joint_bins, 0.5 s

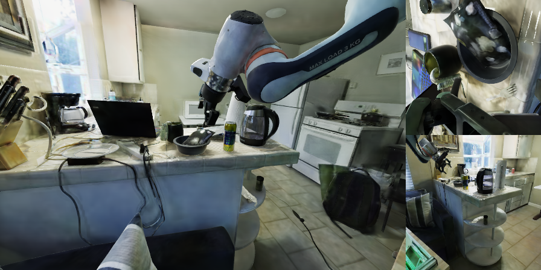R joints 13 10 19 -108 -50 141 -15, 647 317 191, 66 -9 -75, -73 16 -66, 87. Camera 134 617 293, 82 -49 -28, -50 -86 4

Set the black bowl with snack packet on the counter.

125 128 131 127 127 129 129 255
